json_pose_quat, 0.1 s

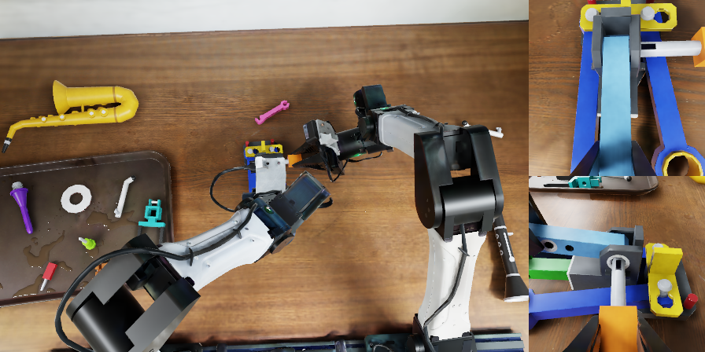R 387 -49 48, -7 92 -38, 100 8 2, 22. L 307 19 61, 60 7 -80, 8 -100 -3, 17. Camera 27 35 890, 36 -1 -93, -4 -100 0
{"right": {"position": [0.387, -0.049, 0.048], "rotation": [0.405, -0.558, -0.615, -0.383], "gripper": 0.022}, "left": {"position": [0.307, 0.019, 0.061], "rotation": [0.027, -0.948, -0.034, -0.315], "gripper": 0.017}}

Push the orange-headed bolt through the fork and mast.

{"right": {"position": [0.378, -0.035, 0.051], "rotation": [0.401, -0.580, -0.606, -0.368], "gripper": 0.009}, "left": {"position": [0.304, 0.013, 0.060], "rotation": [0.016, -0.951, -0.025, -0.307], "gripper": 0.002}}
